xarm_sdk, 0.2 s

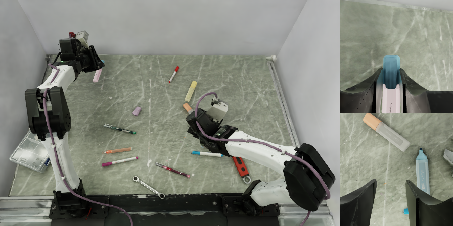R 280 -129 93, 77 -6 -63, -29 -91 -28, 44. L 585 290 114, 78 -31 -54, -10 -92 38, 23. Camera -180 15 950, 52 -3 -85, -2 -100 3
right.set_servo_cartesian([280.5, -129.1, 92.7, -156.4, -46.3, -35.4])
right.set_gripper_position(426)
left.set_servo_cartesian([585.2, 289.9, 113.7, 144.7, -48.7, 21.9])
left.set_gripper_position(221)

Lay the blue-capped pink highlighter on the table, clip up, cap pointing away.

right.set_servo_cartesian([274.4, -151.2, 84.8, -171.2, -46.2, -21.9])
right.set_gripper_position(421)
left.set_servo_cartesian([605.1, 326.6, 90.5, 158.9, -51.8, 14.1])
left.set_gripper_position(0)
